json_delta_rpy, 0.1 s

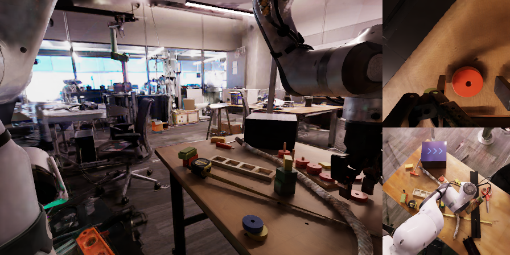R 605 -245 15, -1 -1 -100, -89 45 0, 56. Camera 69 -308 265, 62 75 -22, 77 -64 -3

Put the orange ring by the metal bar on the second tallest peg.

{}
